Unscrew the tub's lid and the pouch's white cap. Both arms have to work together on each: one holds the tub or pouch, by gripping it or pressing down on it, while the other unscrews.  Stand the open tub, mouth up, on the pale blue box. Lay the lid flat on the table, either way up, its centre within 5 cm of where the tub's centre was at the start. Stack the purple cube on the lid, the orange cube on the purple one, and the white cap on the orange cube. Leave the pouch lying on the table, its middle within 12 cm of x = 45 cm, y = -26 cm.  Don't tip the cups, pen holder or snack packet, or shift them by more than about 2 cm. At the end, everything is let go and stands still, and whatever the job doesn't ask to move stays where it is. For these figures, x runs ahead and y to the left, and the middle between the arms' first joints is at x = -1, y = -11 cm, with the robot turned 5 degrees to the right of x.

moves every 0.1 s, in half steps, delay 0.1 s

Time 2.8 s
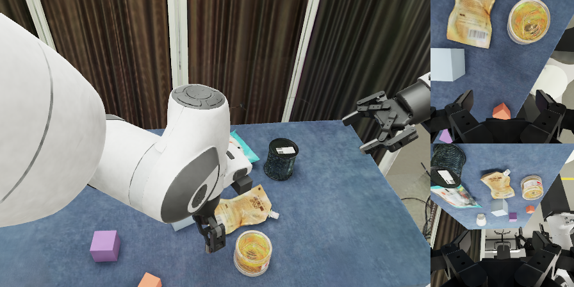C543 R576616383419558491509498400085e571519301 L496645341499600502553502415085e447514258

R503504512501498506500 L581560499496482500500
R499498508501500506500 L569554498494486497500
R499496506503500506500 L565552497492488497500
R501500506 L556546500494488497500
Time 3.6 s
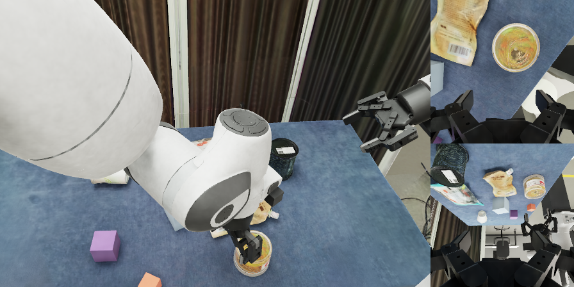C543 R577617385417555491510499401085e571522306 L511655340499600501564502423085e450515277

L534528498496494498500
L533526496
L533526494
L533526494496496498500
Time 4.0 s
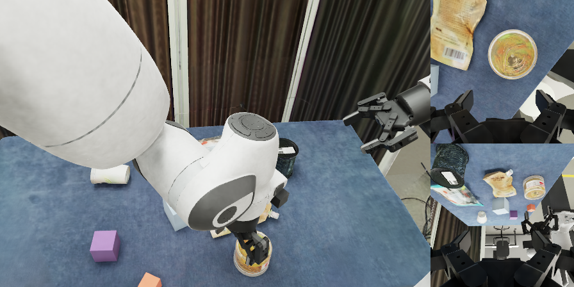C543 R577618385417555491510499401085e571522306 L514657340499600501566501425085e451516282

L527522493
L523520495
L517516496
L512516497
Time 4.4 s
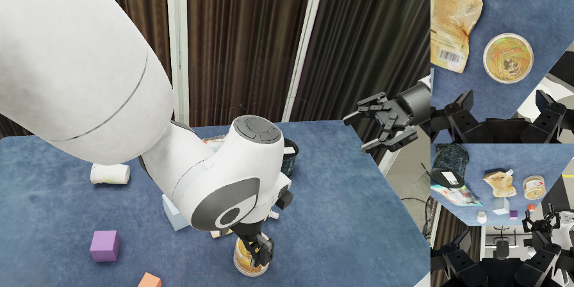C543 R577618385417555491510499401085e571522306 L516658339500600501567501426085e451516285

L512514497
L512514497
L510514497
L508512497
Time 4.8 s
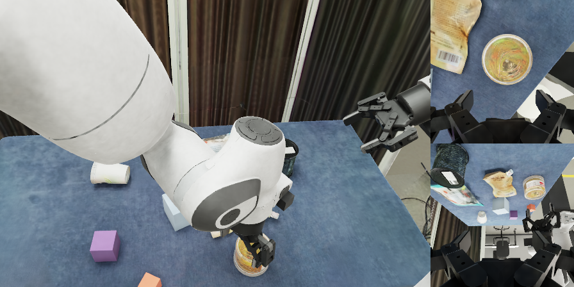C543 R577618385417555491510499401085e571522306 L517659339500600501567501426085e451517286

L504508500
hold
hold
L498496502
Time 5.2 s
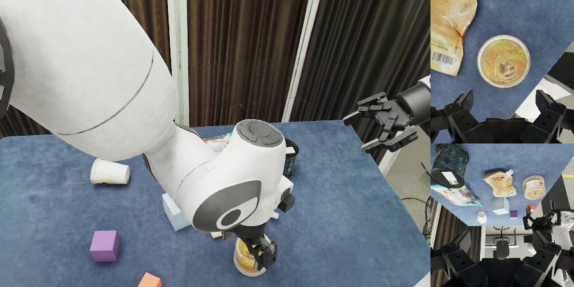C543 R577618385417555491510499401085e571522306 L518661339501600499567499426085e451518289

L498494500
L498496500
L498496500
L496496500
L496496500
L496496502
L496496502
L496514500
L496530500504500502500
L498548498
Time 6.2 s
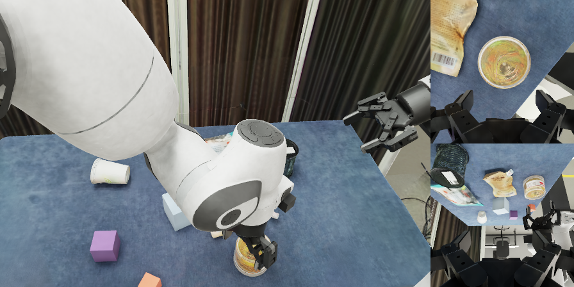C543 R577617385417555491510499401085e571522306 L518661340500600500567500426085e451518290

L501566492
L503578488494500497500
L506582487490500497500
L516564498490498497500
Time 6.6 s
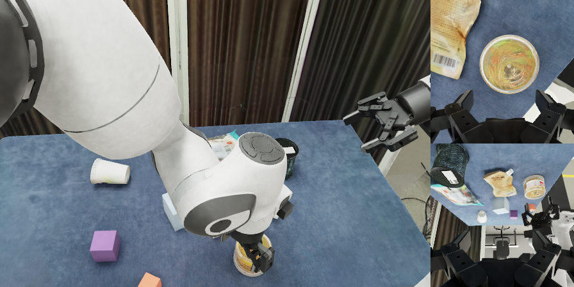C543 R577617385417555491510499401085e571522306 L517667340498600504567504425085e453520294

L529542511492498497500
L539520525
L543510529
L535508526
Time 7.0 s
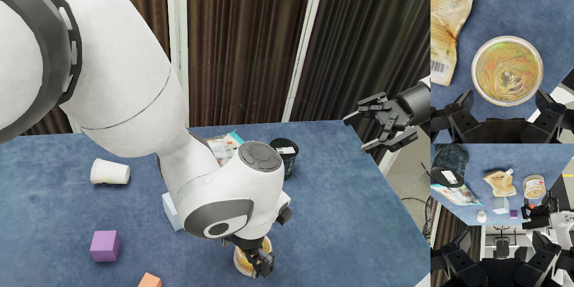C543 R577617385417555491510499401085e571522306 L519672341500600502567501426085e454523301

L522510517
L517512512
L515514510
L517514512
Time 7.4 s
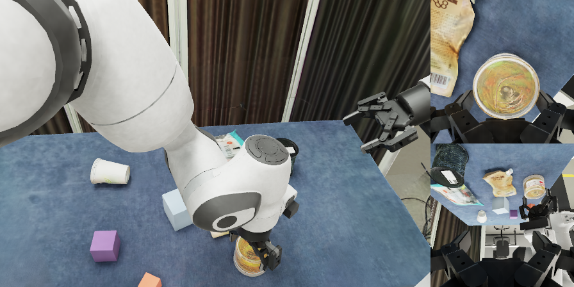C543 R577617385417555491510499401085e571522306 L523671344501600502567501426085e455524303

L519514512
L518512514
L513514510
L509514505
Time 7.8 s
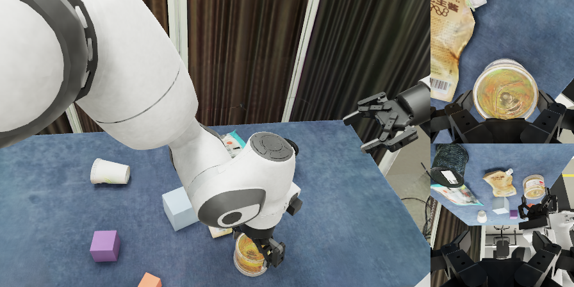C543 R577617385417555491510499401085e571522306 L525671346501600502567501426085e456525304

L506514503
L504514500
L504514500
L504512500
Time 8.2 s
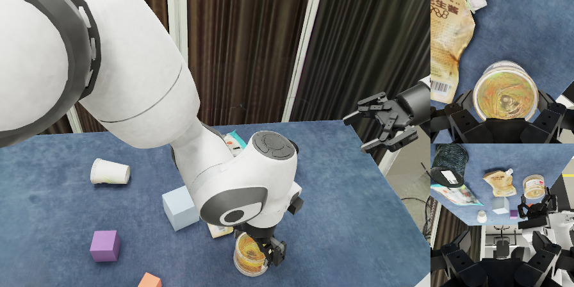C543 R577617385417555491510499401085e571522306 L525671346500600502567501426085e456526305

L504510500
L502506500
hold
hold
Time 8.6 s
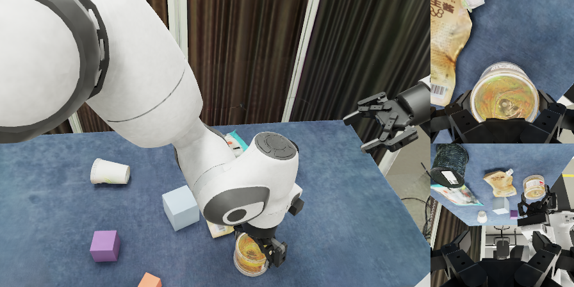C543 R577617385417555491510499400085e571522306 L526673346500600500567500426085e456527307

L498496500
L498496500
L498496500
L498496500
L498496500
L498496500
L498496500
L498496500502500500460
L498496500502500500460
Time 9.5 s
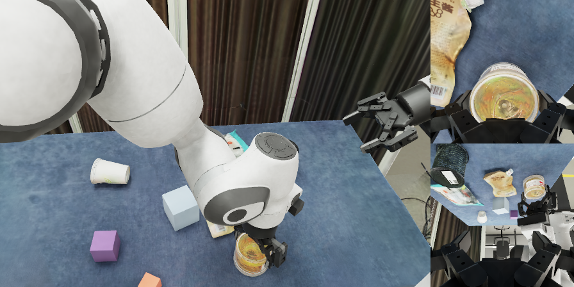C543 R577617385417555491510499400085e571522306 L526673346500600500567500426083e457527307

L498496500502500500460
L498496500500500500460
L496496502500500500460
L496496502500500500460
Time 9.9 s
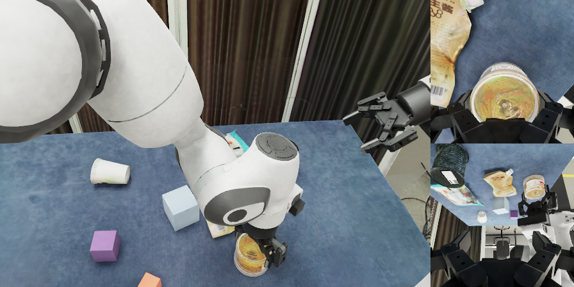C543 R577617385417555491510499400085e571522306 L526673346500600500567500426081e457527307

L496496502
L496496502
L498496500
L498496500
L498468498
L498438498
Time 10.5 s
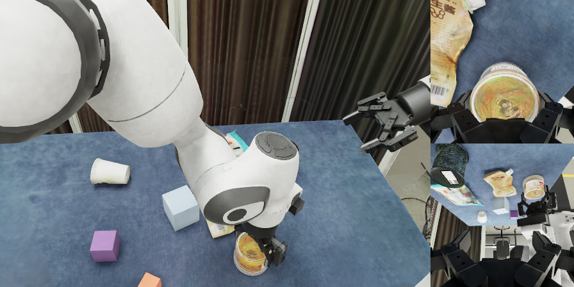C543 R577617385417555491510499400085e571522306 L526673346500600500567501426081e456527306

L498434496
L490426499501502490490
L480426500502502482490
L461440504502502468490
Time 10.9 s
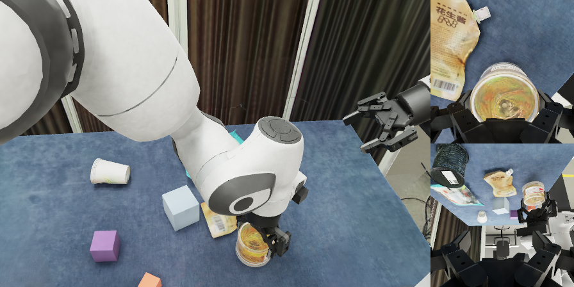C543 R577617385417555491510499400085e571522306 L526664348501600501567500426081e454523300

L447452510505502456490
L444466514507500455490
L444480514510500465490
L450484514510500469490
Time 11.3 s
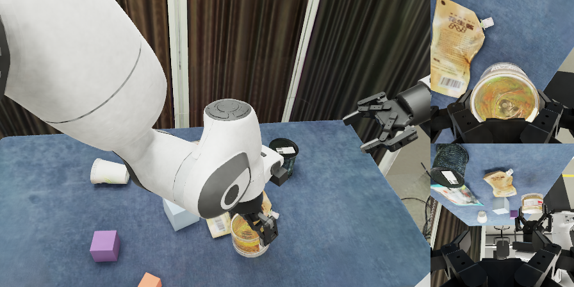C543 R577617385417555491510499400085e571522306 L521656349522598500566485426081e449518290

L466484512509500475490
L472480517509500471490
L478480518509500475490
L469474521510500467490
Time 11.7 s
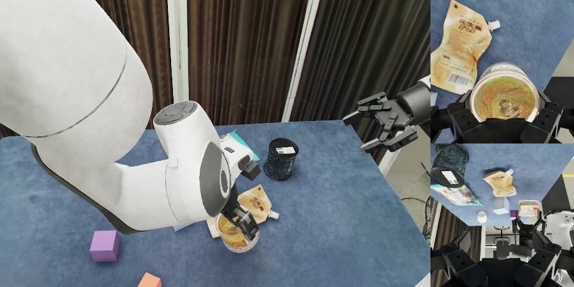C543 R577617385417555491510499400085e571522306 L515654351536593503563478426081e449516284

L461470520509500459490
L455462525510500451490
R470498497 L453462527509500455490
R440494493500500504500 L455464527509498459490
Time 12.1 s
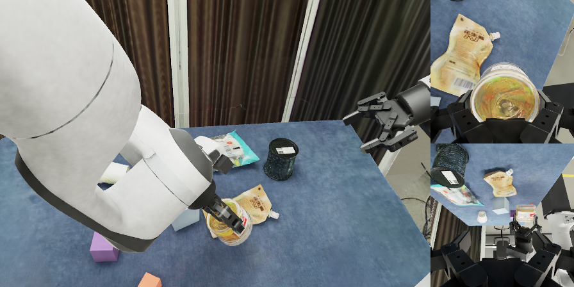C543 R577617385417555491510499400085e571522306 L510651353554584505557467425081e449515279

R413492488 L461468524508498463490
R421492489499500506500 L476478515507498471490
R417490488501502508500 L478480514507498473490
R415488488501504510500 L478480514505498470490
